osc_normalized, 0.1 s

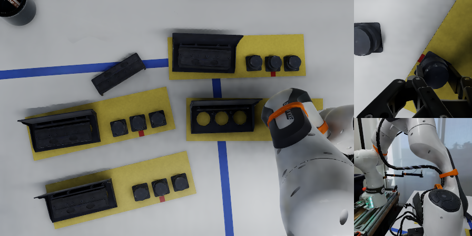R 431 -313 27, -2 -2 -100, 92 40 -3, 40. Camera 458 72 966, 5 -7 -100, -11 -99 6

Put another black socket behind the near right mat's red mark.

[0.000, 0.000, 0.000, 0.002, -0.006, 0.003, 0.99]
